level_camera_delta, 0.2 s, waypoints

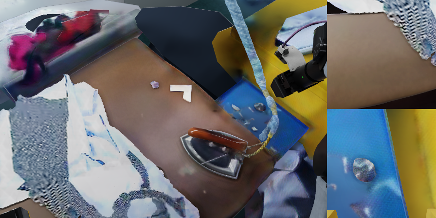R 360 674 556, -18 90 39, 89 -1 46, 55. L -282 499 101, -16 88 44, 93 -1 36, 93. Camera 805, 0 82 57, 100 0 0

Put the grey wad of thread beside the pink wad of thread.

R481529501494494499501 L500500500
